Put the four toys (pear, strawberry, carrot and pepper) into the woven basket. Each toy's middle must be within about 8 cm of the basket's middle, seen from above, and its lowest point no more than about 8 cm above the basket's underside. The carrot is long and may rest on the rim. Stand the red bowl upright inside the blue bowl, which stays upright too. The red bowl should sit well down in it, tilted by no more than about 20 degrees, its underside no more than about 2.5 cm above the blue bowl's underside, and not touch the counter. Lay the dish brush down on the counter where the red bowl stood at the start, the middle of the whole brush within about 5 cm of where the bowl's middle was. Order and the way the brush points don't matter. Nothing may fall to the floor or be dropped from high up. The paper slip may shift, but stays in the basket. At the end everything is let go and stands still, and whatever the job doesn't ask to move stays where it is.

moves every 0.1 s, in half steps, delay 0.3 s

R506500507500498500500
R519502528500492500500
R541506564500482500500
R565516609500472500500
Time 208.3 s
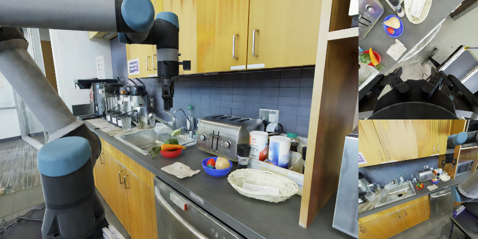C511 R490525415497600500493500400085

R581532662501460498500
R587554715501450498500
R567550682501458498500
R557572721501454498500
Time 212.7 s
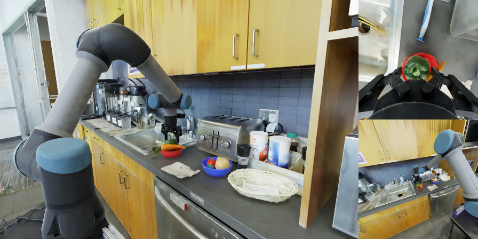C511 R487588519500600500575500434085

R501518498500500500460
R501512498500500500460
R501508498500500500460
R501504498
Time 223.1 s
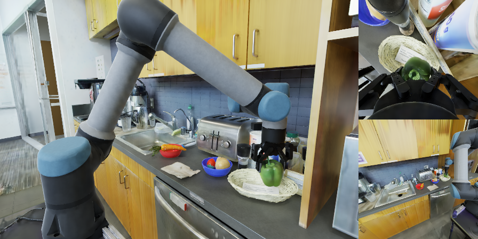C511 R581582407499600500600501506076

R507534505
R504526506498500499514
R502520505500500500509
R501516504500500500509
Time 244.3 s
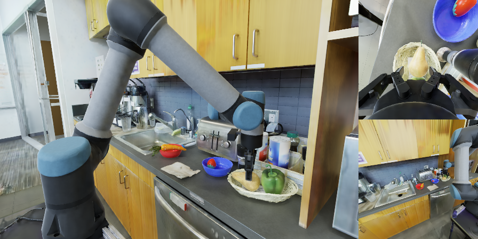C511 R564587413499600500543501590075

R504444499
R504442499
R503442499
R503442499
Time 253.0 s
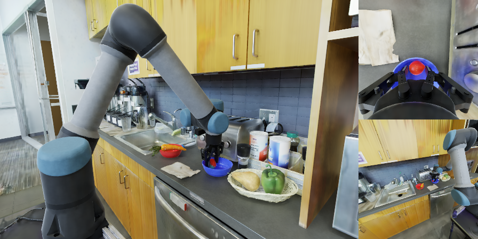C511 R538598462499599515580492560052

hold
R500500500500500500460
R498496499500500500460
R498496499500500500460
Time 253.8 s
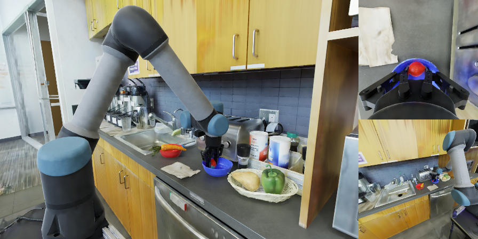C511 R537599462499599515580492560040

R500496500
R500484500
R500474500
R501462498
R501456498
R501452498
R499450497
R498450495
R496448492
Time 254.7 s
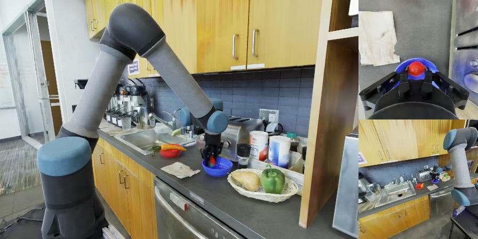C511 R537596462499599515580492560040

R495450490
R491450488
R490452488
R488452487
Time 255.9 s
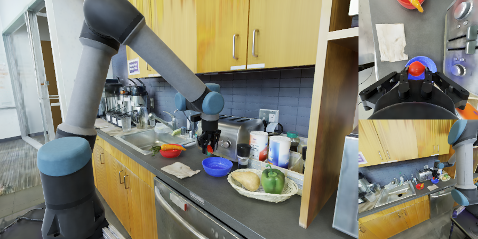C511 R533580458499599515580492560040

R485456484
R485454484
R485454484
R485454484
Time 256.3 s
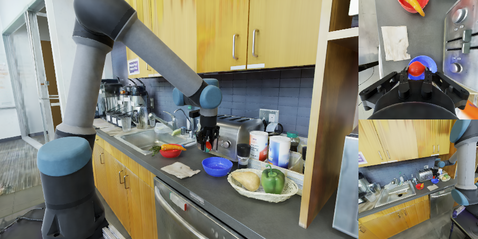C511 R531575456499599515580492560040

R487456484
R487456484
R487456484
R487456484
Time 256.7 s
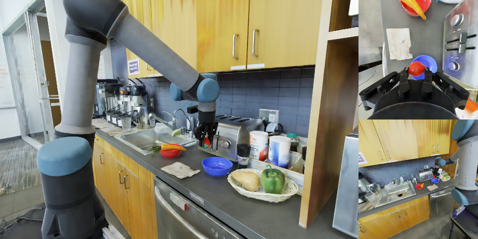C511 R529569455499599515580492560040

R490466488
R493476491
R496484494
R499492497
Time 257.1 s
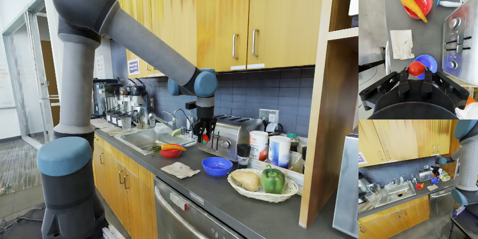C511 R527565453499599515580492560040

R501496498
hold
hold
hold
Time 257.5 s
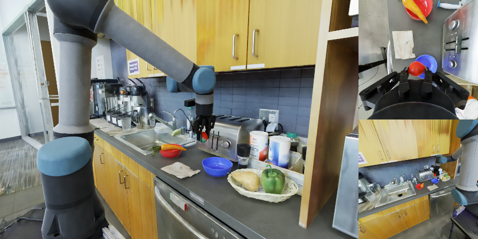C511 R526562452499599515580492560040

hold
R505504498498502499490
R517508487495512502490
R537514469492528505490
R560524445486546508490
R580532421481564510490
R597542397474580512490
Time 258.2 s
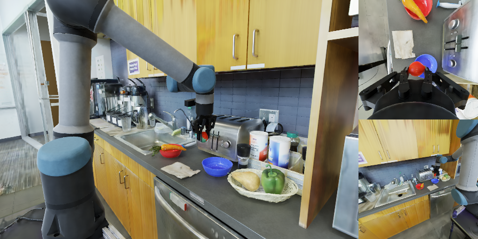C511 R527562451499599514581492558040

R609548378470594512490
R617552360465604513490
R618556347464610512490
R615558338462612510490
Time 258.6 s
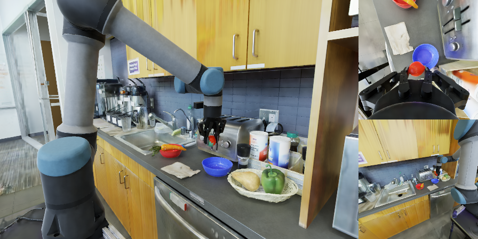C511 R535565443498600508592499538040

R608558333463612508490
R597554335462606505490
R584550346464598504490
R571544360467586503490
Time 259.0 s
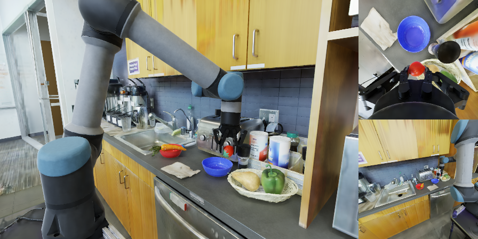C511 R549571426494600495600506494040

R555538384473570503490
R539530412480552501490
R525520443487532502490
R514514467491518501490
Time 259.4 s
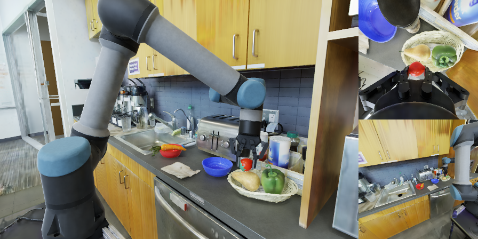C511 R560577407488598484589504454040

R508508484496510501490
R503506491
R501504496
R501504498
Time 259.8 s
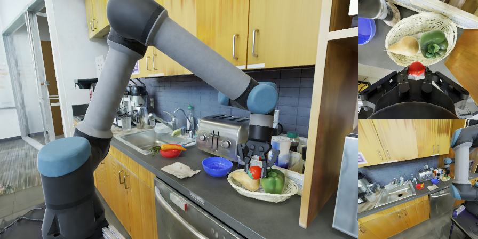C511 R563580399484597480580501439040

R501504498
hold
hold
hold
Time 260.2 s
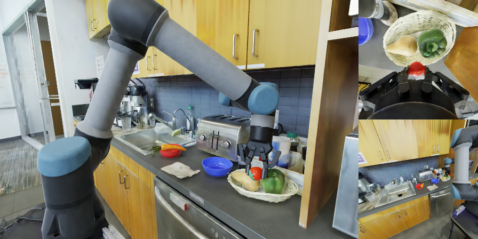C511 R564580398484597480578500438040

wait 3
R509504505
R518510509
R520522509
R518532509
R512536507
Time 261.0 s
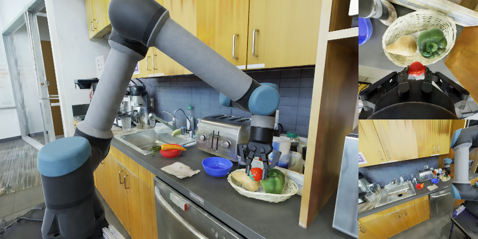C511 R564580398484597480578500438040

R509536505
R504532506
R502530505
R501522504500498500515
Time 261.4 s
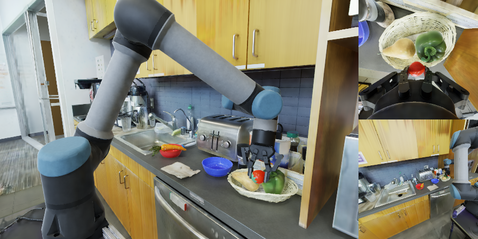C511 R566584398484597480578500438040

R499516504500498500515
R499510504500498500515
R497506503500500500515
R497504503500500500515
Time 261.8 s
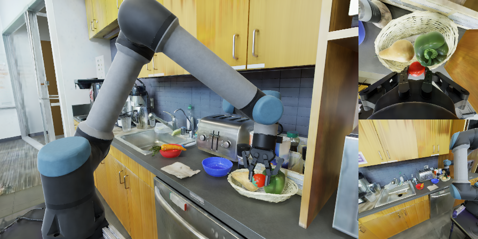C511 R567587398484597480578500438040

R497504503
R497502503
R499502504
hold
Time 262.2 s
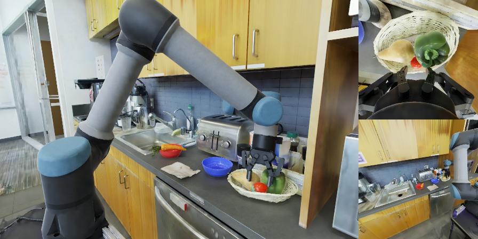C511 R567587399484597480578500438055

hold
hold
hold
R502488501
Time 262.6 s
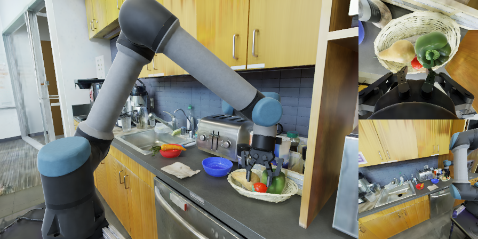C511 R566588399484597480579500438055

R505476504
R506464507
R507454509
R505448508
R502444507
R497444503
R491442501
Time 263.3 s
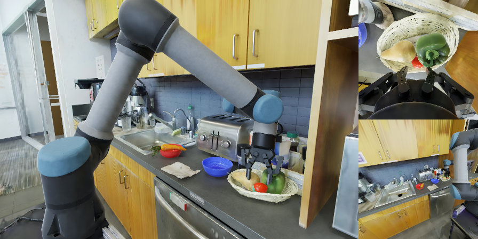C511 R567586400483596480578501438055

R485444499
R482446496
R479446494
R475448493
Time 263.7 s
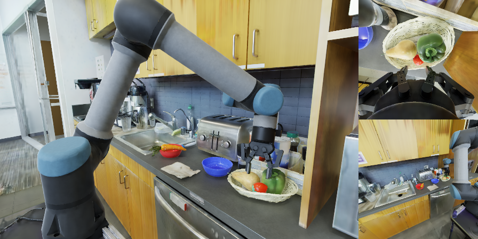C511 R566580400483596480578501438055

R473450492
R471452492
R477462492
R486472493
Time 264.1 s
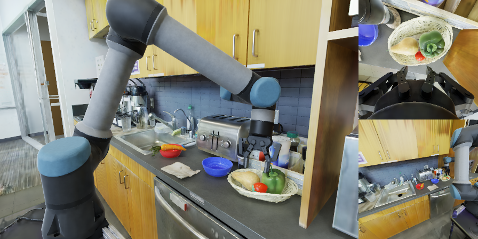C511 R564575400483596480579500438055

R491480495
R496486494
R498488495
R499490496
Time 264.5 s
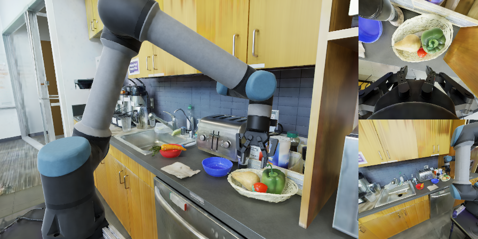C511 R561571400483597480579500438055

R499492496
R499494497
hold
hold
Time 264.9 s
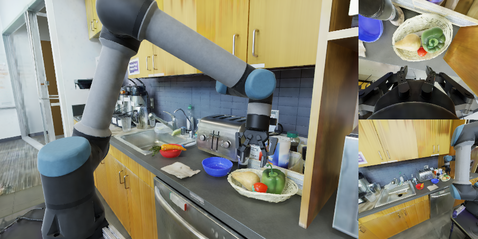C511 R561570399484597480579500438055

hold
hold
hold
R501502504
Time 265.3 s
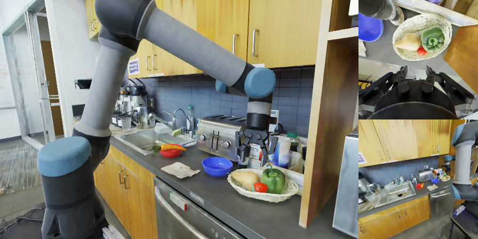C511 R560569399484597480578500438055

R498504516501502498500
R493504536499506496500
R488506562500510494500
R480508589499516491500
R471510615500520489500
R462512637499524485500
R450516659502528484500
R438518675502532482500
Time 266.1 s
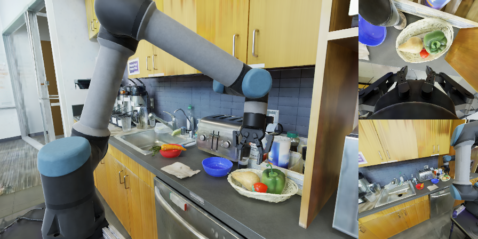C511 R559569405485597480576498435055

R422518689502534482500
R408518699504538482500
R393520706506540483500
R379520709508542484500
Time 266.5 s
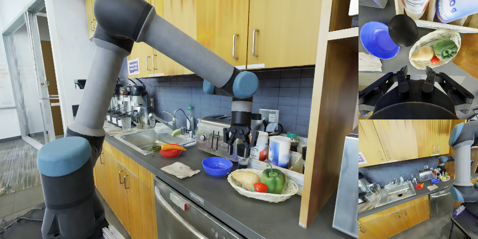C511 R554571422490598481568493427055

R364522708508542484500
R350522705510544484500
R340520699511544487500
R331520689510544489500
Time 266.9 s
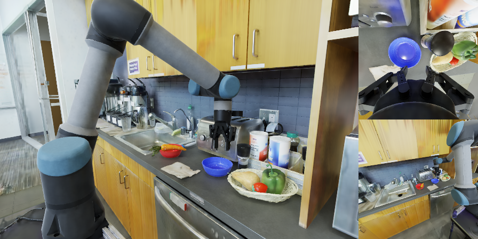C511 R542572446495599485554490417055

R322520678512542491500
R319520664511542493500
R320518649513540494500
R323518633512536496500
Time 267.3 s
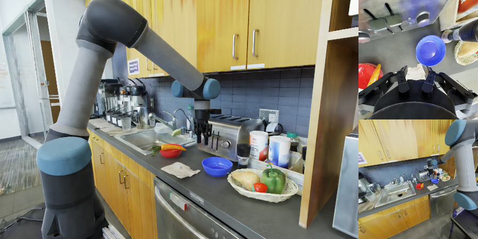C511 R524574470499599490538491408055

R331516617511534498500
R342514600511530500500
R356514584508528501500
R375512567506524500500
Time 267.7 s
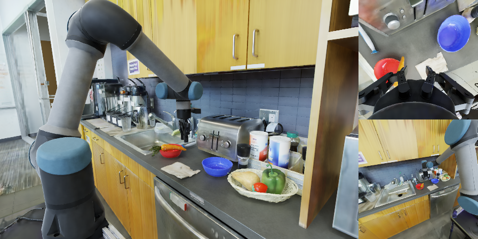C511 R503575488500600495521495402055

R400512553506518502500
R427510537504512501500
R451510524502508501500
R471508515
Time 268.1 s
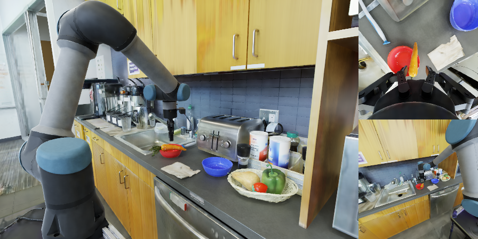C511 R486576499500600499510499400055

R482508508
R490508505
R494508504
R495508502
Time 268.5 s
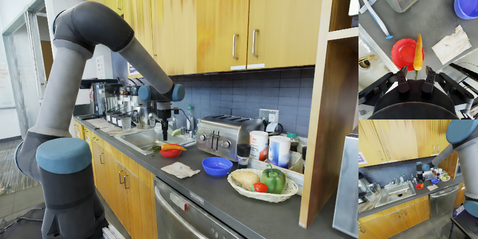C511 R480576502500600500505500400055

R497506501
R497506501
hold
hold
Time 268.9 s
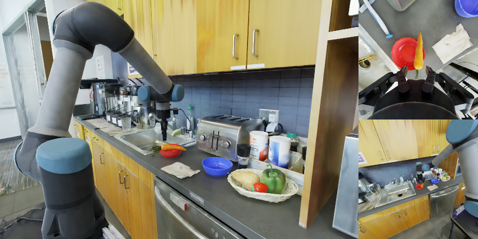C511 R479576502500600500505500400055

hold
hold
hold
hold
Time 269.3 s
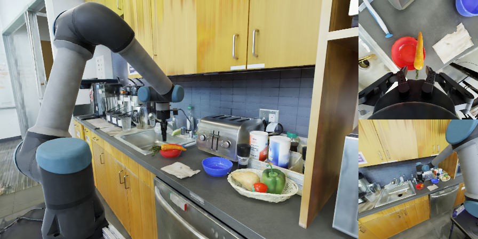C511 R478577502500600500505500400055

R502508494
R503518491
R505528487
R507536486
R507542488
R505544491
R505546493
R504548495
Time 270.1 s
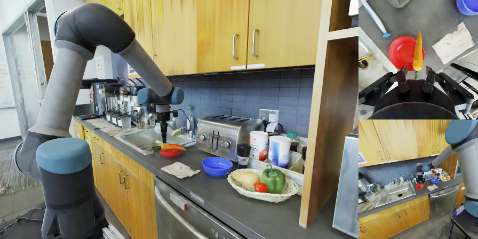C511 R479580501500600500505500400055

R503542497
R503538499
R503532499
R503526499
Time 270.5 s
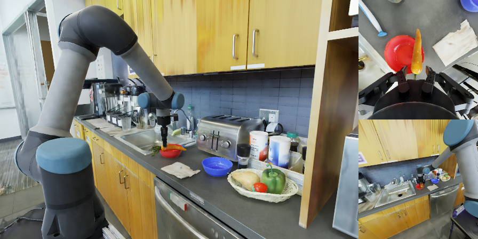C511 R479585500500600500505500400055

R503518499500500500460
R503512499500500500460
R503508499500500500460
R503504499
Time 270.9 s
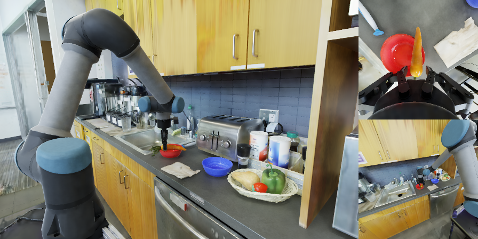C511 R479589500500600500505500400055

R503502499500500500460
R503500499500500500466
R503500499500500500467
R503500499500500500467
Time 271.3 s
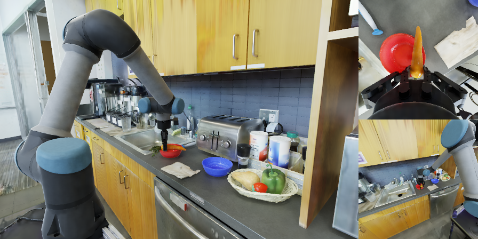C511 R479590500500600500505500400033

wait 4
R501490498
R500478500
R498468499
R498458499
R500452500
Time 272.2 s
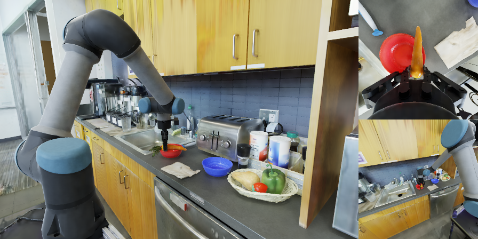C511 R479590500500600500505500400032

R498448499
R499446497
R498446495
R498446493
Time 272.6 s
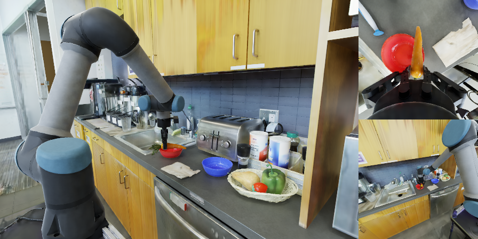C511 R479587500500600499505499400032

R496446492
R497446490
R497446490
R495446490
